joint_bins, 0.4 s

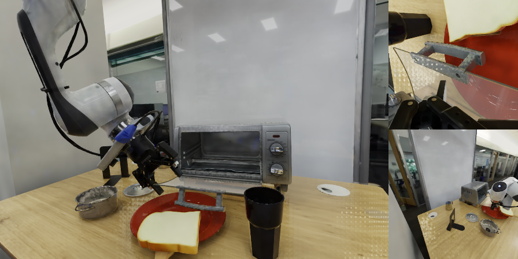R joints -9 25 3 -129 -79 139 58, 523 -164 100, 13 -65 -75, -5 75 -66, 88. Camera 106 -473 320, 87 47 -13, 47 -88 -6

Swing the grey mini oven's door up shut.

134 106 129 127 130 119 131 255
